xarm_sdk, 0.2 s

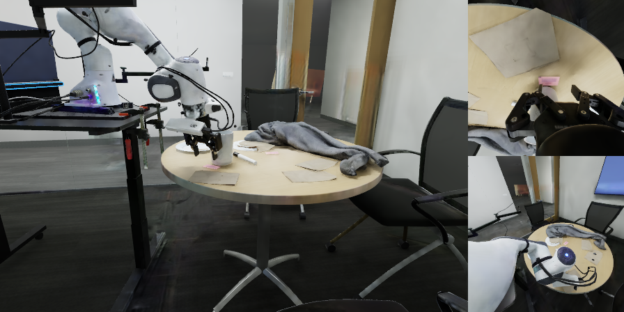R 475 -242 41, 10 26 -96, -90 44 3, 76. Camera 618 -1175 332, -4 95 -29, 100 4 0
arm.set_servo_cartesian([475.4, -241.7, 41.3, 178.4, 16.2, -116.5])
arm.set_gripper_position(734)

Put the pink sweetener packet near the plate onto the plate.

arm.set_servo_cartesian([492.9, -246.8, 34.7, 179.5, 17.7, -116.5])
arm.set_gripper_position(739)
